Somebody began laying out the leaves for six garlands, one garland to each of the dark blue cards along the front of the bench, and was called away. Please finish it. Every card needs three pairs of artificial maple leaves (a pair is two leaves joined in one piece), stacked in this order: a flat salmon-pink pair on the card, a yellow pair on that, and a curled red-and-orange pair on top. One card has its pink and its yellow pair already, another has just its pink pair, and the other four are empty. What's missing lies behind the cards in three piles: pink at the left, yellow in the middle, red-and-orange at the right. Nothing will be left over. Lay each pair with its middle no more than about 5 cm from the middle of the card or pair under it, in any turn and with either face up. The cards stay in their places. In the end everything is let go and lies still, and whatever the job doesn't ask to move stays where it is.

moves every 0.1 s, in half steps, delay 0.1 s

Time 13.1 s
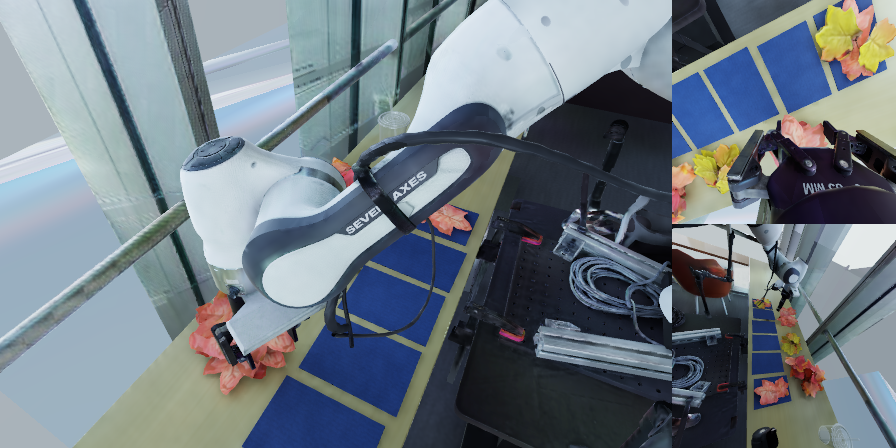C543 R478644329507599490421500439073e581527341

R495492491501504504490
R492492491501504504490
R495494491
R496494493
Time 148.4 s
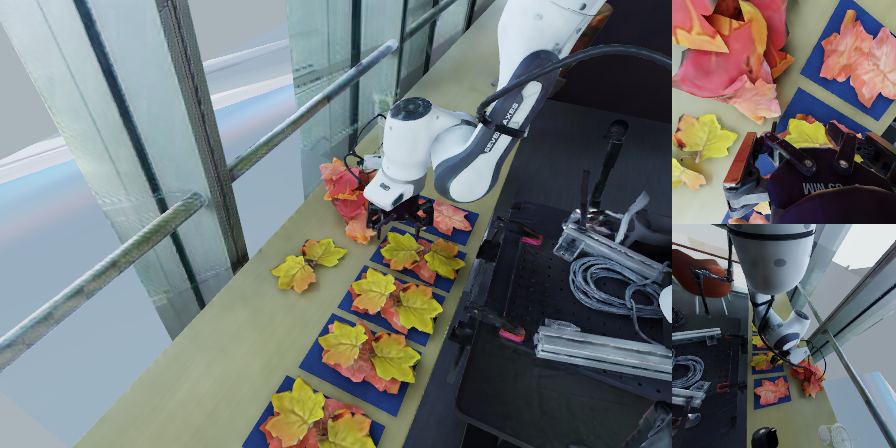C543 R538666417506599511600494500087e602511386

R500442494
R501410489
R479406476497502500500
R463414460494506500500
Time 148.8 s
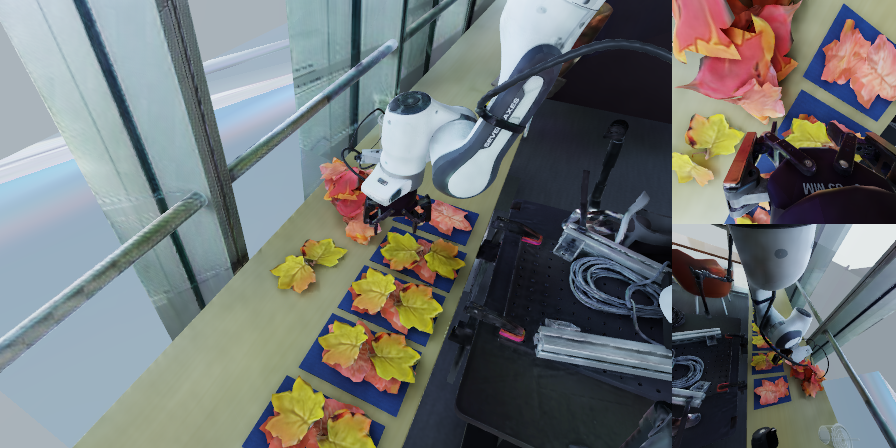C543 R535662418505599512600495500087e603509386

R453430448492506499500
R442448444492508499500
R433460447490510498500
R428466446490512498500
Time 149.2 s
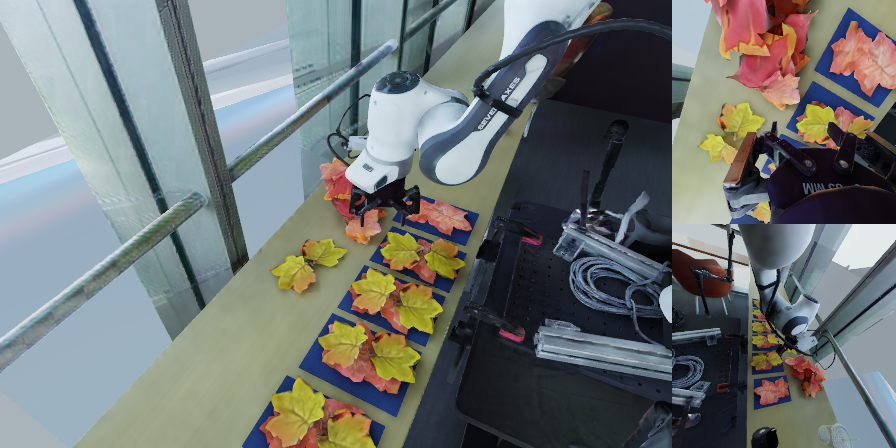C543 R526652412503599511600497498087e605506383

R449476459490510498500
R444482459490510498500
R439486457489512499500
R427484452489512499500
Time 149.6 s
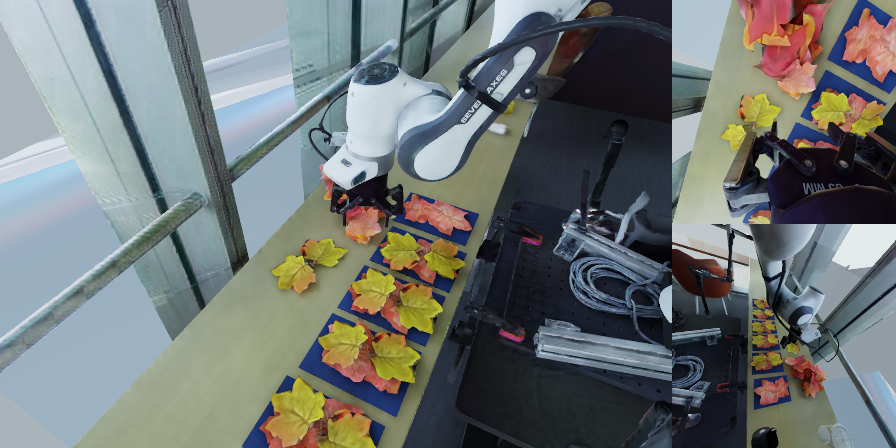C543 R516648407502600509600499493087e603506381

R444488459489510499500
R439488457489510499500
R435486455489510499500
R430484455487510498500
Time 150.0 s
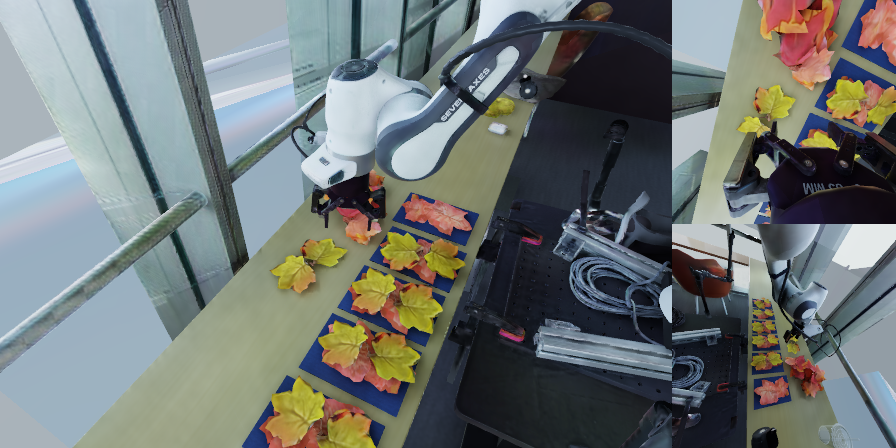C543 R507646402500600506599500489087e599509380

R427482452487510498500
R433484455487510498500
R441488459489508499500
R461494467490506498500
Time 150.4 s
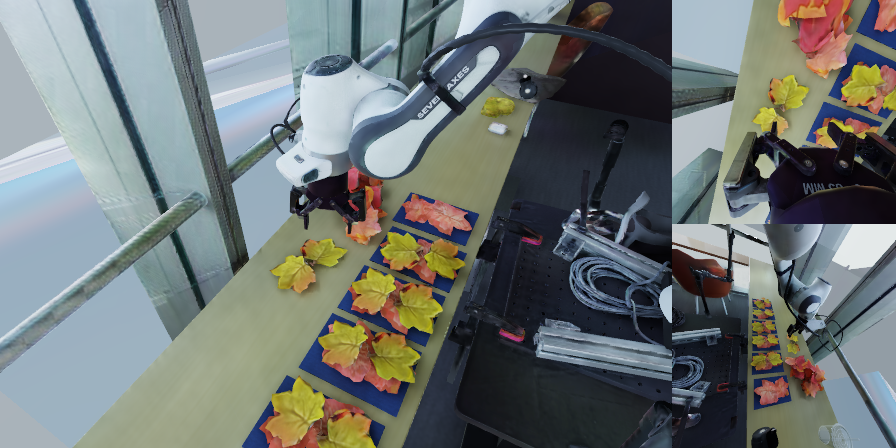C543 R496643397499600504599501485087e596513378

R471494472490506498500
R475494474489504496500
R478492474489504496500
R478492474489504496500
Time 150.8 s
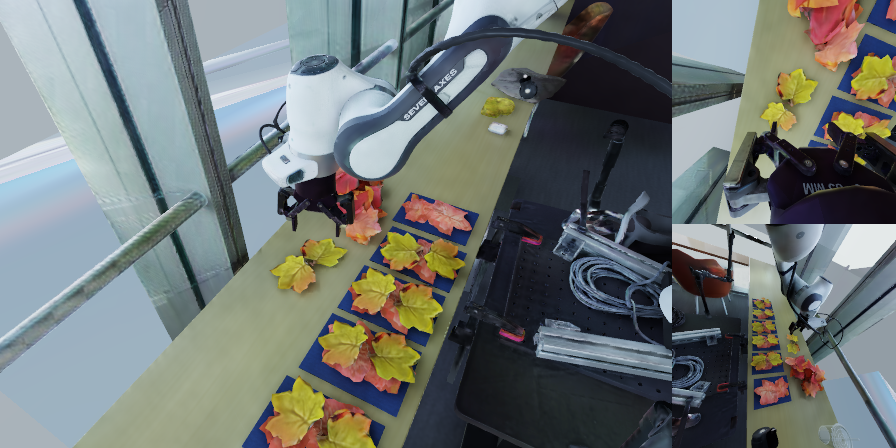C543 R491643395499600503598502483087e594516378

R482492473492502497500
R482492473492502497500
R485492473492502497500
R485492473492502497500
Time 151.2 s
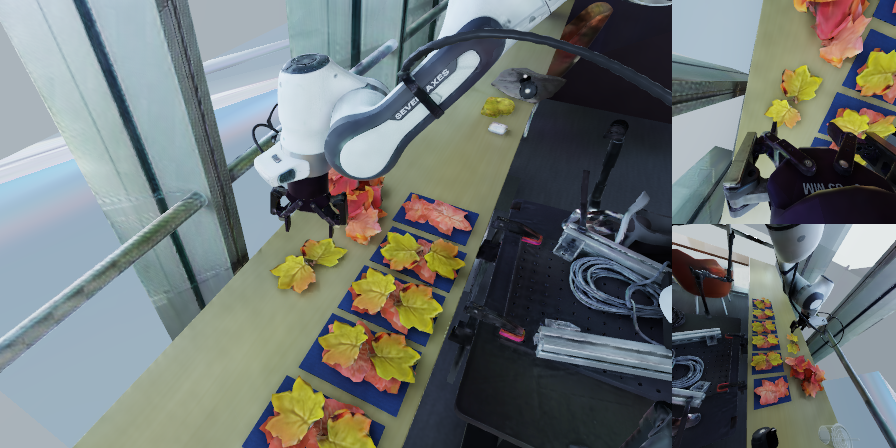C543 R488642394498600503598502482087e592517377

R490492477492502497500
R496494480492502497500
R500496482490502495500
R504496483490500495500
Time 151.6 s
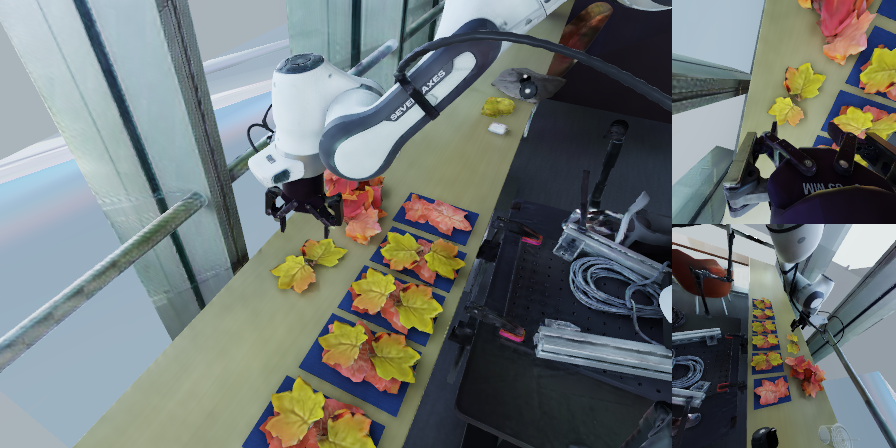C543 R486642393498600503598502481087e592518377

R504496483490500495500
R503494482492500497500
R503494485493500498500
R502496490
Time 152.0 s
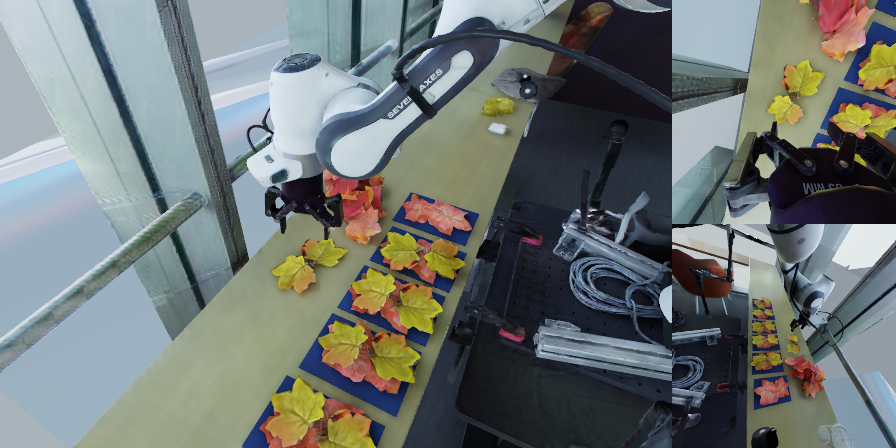C543 R486641392499600501598501480087e591519377

R503498497
R504498502
R503500503
hold
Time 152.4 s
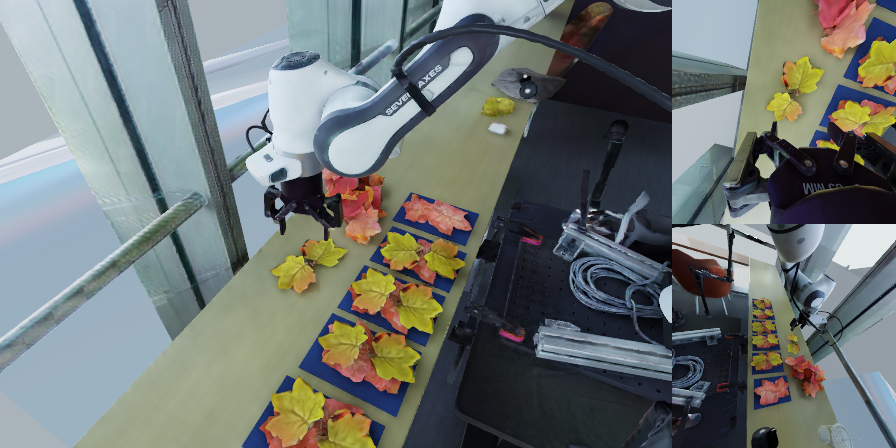C543 R486641391500600499598500480087e591519377

hold
hold
hold
hold
hold
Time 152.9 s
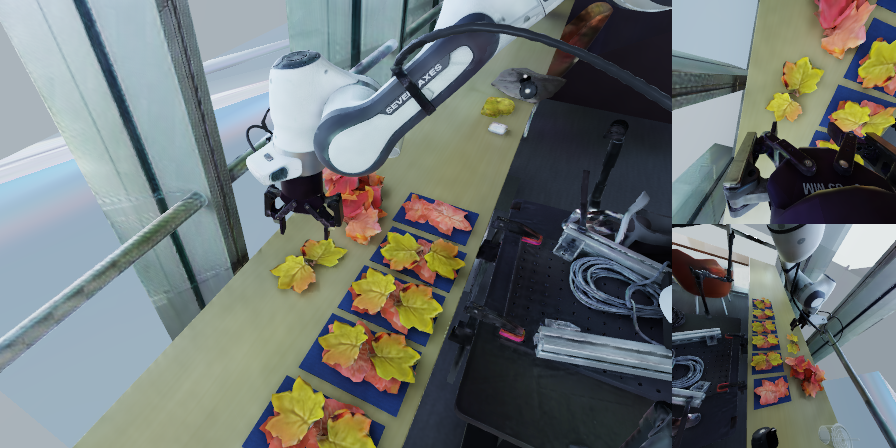C543 R486641391500600498598500481087e591519377

hold
R495508494
R490514488
R477536473503498500500
R462556462
R460550469
R457566474507500502500
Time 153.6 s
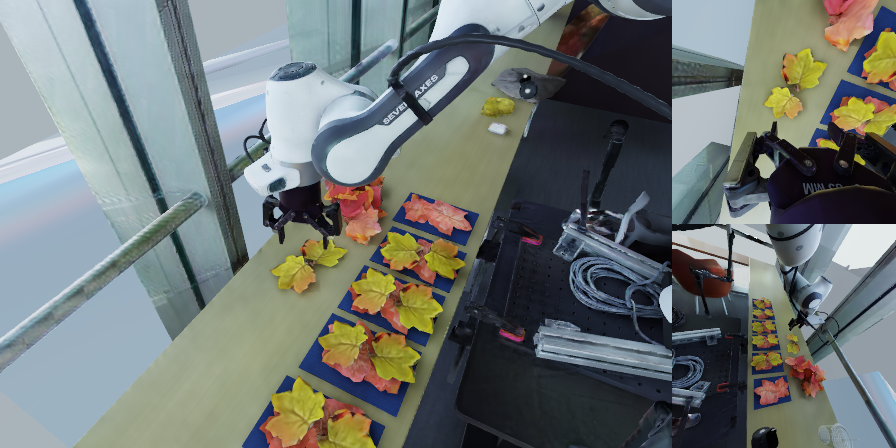C543 R485645386501600497598499482087e590522377

R456576485510500502500
R459570495511500504500
R464576502511500504500
R470574508510502505500
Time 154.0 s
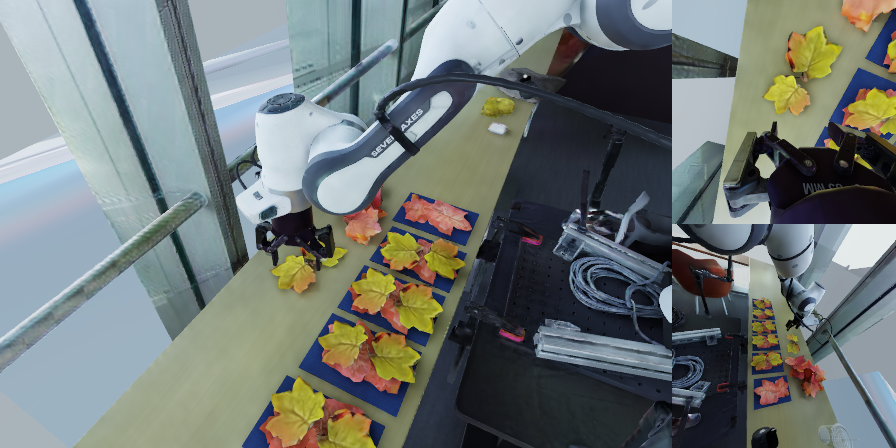C543 R482655381502600497599498484087e585529375

R474556512510502505500
R475550516510502505500
R477544517510502505500
R479534515510502505500
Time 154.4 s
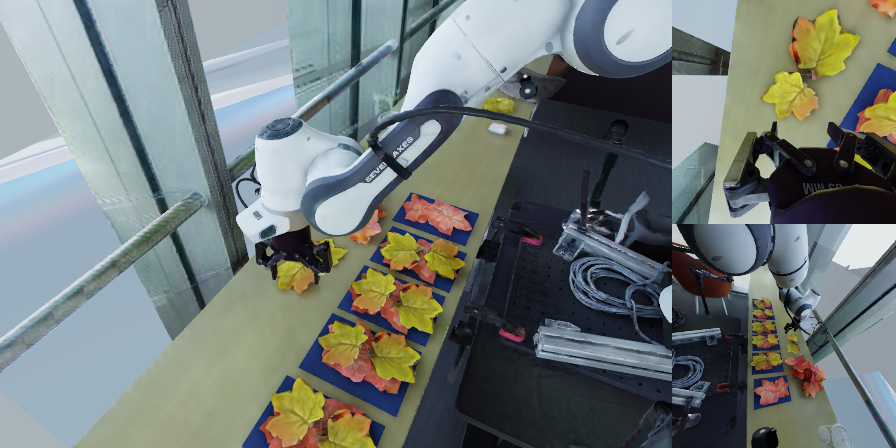C543 R481664381502600497599498484087e583536375

R480532514510502505500
R480530514510502505500
R480526514511502504500
R482524513511502504500
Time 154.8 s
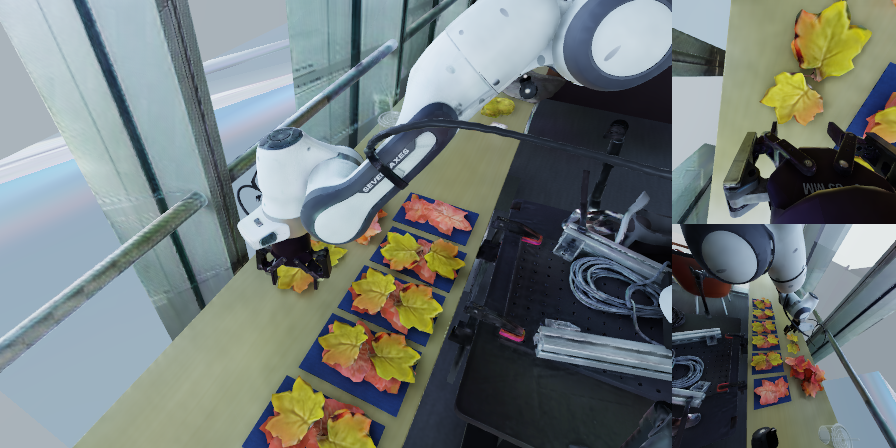C543 R481668381502600497599498484087e582540375

R482524513510502505500
R484520512510502505500
R483520514510500505500
R483520514511500504500
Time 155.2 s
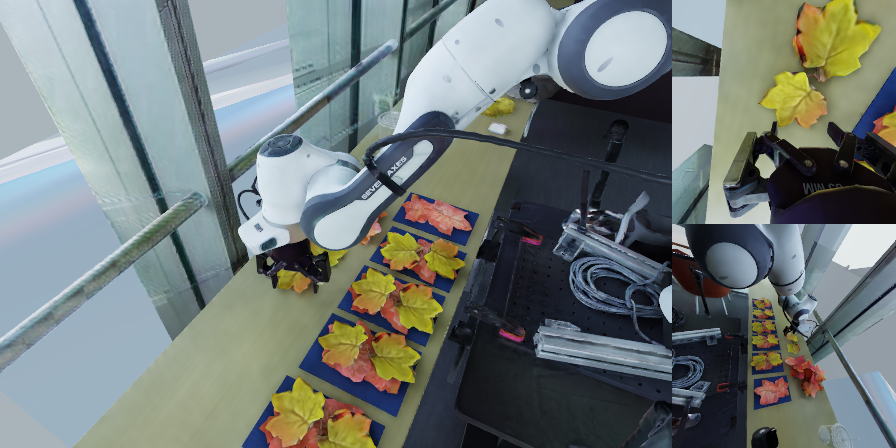C543 R481671381502600497599498484087e581542375

R483516514511500504500
R484512512510500505500
R484506512510502505500
R485504513510502505500
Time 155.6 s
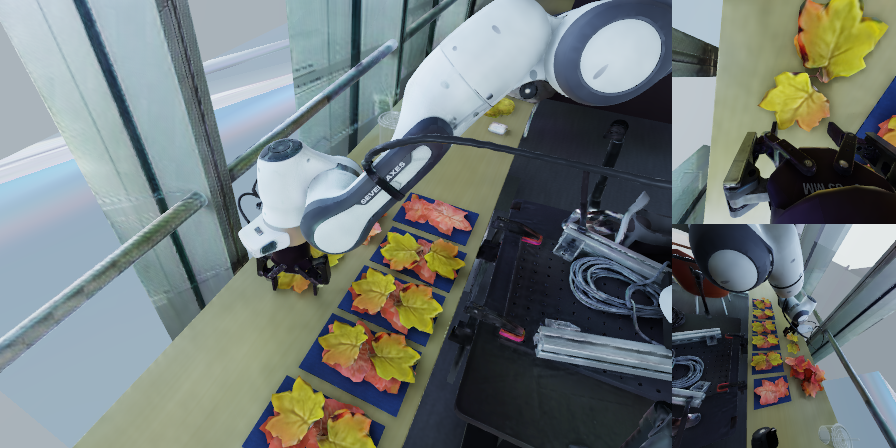C543 R480673381501600497599498484087e581544374

R486502512508502503500
R486502512508502503500
R489504509508500503500
R492504507507500502500
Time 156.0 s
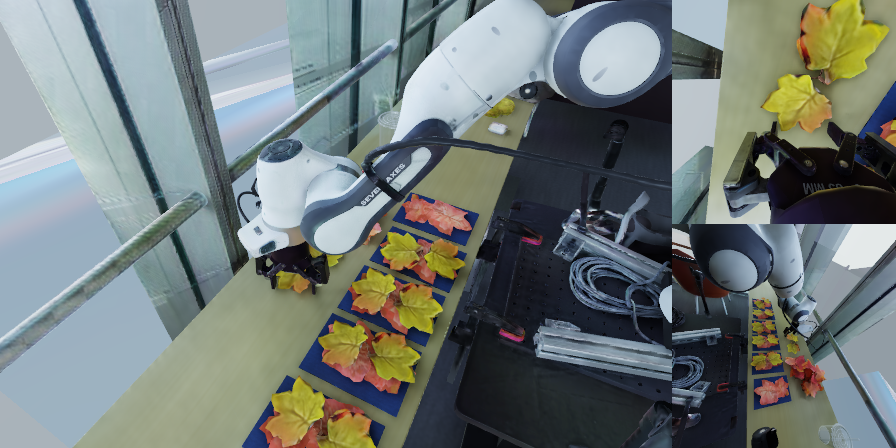C543 R479673382500600499599499483087e581544374

R497504503
hold
hold
hold
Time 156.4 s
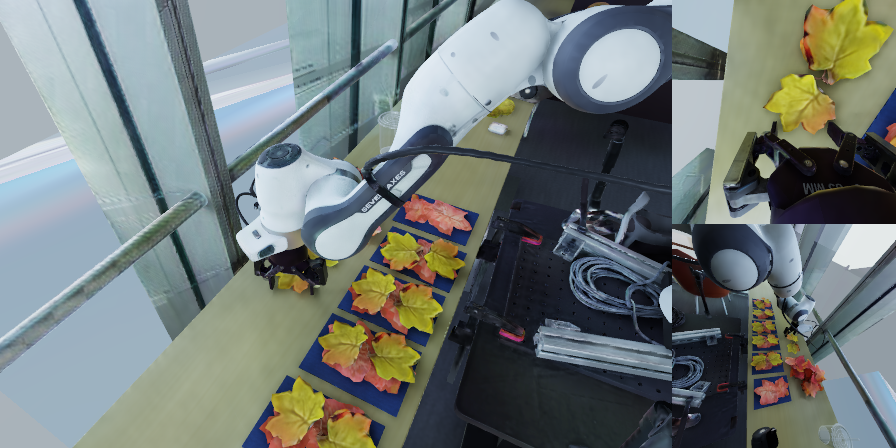C543 R479673382500600502599501483087e580545373

hold
hold
hold
hold
R502498499499500498460
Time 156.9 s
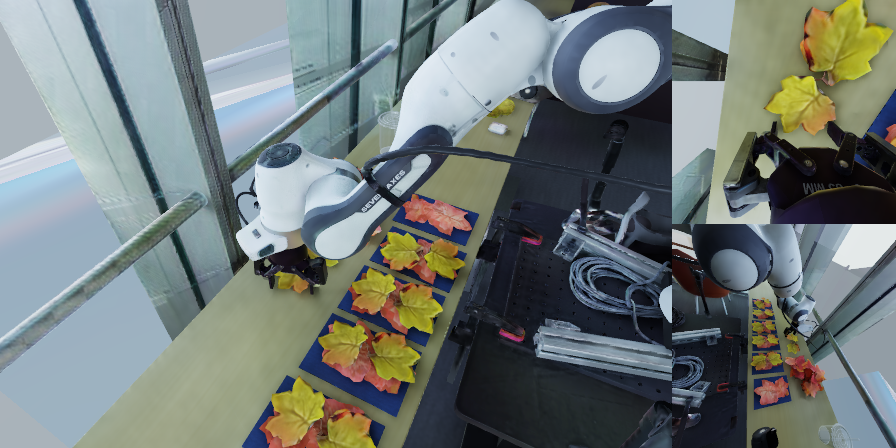C543 R479673383500600502599501483087e580545373

R502498499499500498460
R502498499499500498460
R503504497497500500471
R509502495499500498477
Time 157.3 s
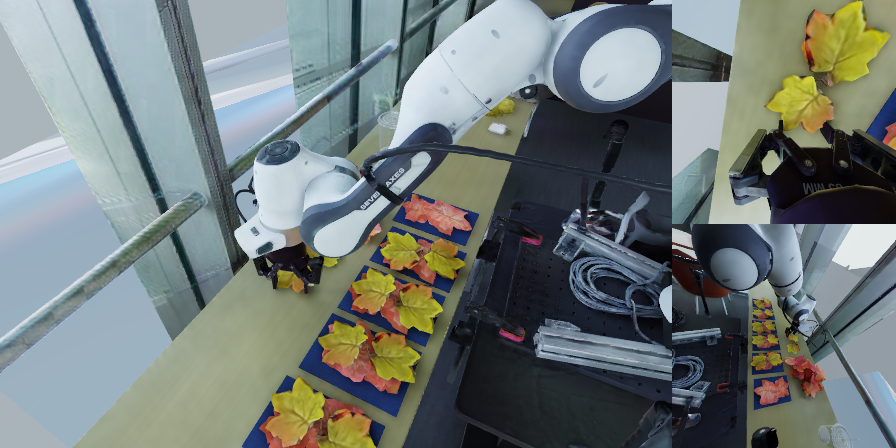C543 R478672383499600502599501483067e580544373

R509502495499500498478
R509502495499500498478
R509502495
R509502495
R509502495
R509502495
R509498495
R509492495
R509476495
R509460495
R509436495
R509412495
R520388499
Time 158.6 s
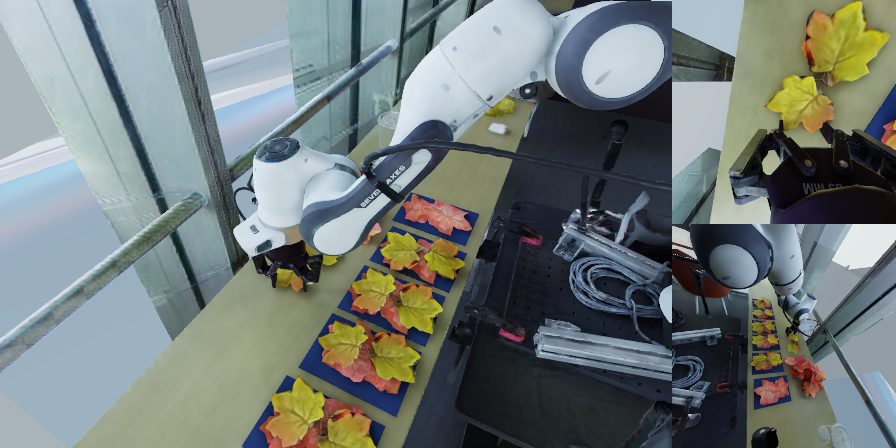C543 R477670383499600502599502483066e581542373

R531372502
R561376516
R587384525496500495490
R586416521496500495490
